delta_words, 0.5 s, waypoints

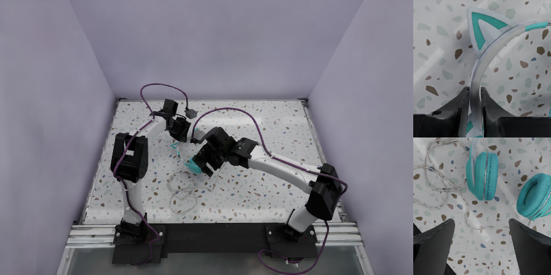R 10 786 396, -52 79 34, 54 -1 84, 75. L -107 898 585, 47 84 29, 70 -15 -70, 13. Camera 965, 0 83 55, 100 0 0

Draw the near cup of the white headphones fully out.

R right 95 up 9 near 16 cw 12 open 2 L right 34 down 9 away 13 cw 17 close 13
